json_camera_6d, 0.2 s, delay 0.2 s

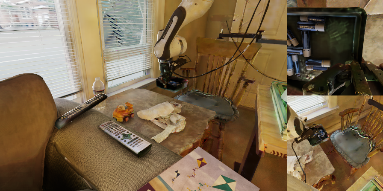R 142 -62 1035, 8 85 52, -66 44 -61, 5. Camera 460, 1 -92 -40
{"arm": {"position": [0.142, -0.062, 1.035], "rotation": [0.746, 0.291, -0.599, -0.661, 0.436, -0.610], "gripper": 0.005}}

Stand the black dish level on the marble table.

{"arm": {"position": [0.075, -0.046, 1.004], "rotation": [0.746, 0.281, -0.604, -0.659, 0.443, -0.608], "gripper": 0.000}}
